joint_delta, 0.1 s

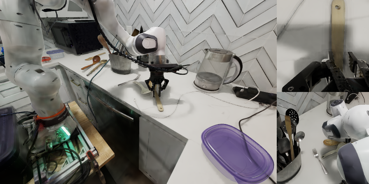R joints 20 14 -46 -122 -10 129 -71, 471 -284 22, -21 -27 -94, -79 62 0, 27. Camera 42 -592 411, 55 60 -58, 73 -68 0

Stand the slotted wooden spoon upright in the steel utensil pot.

R493514504502507515492492
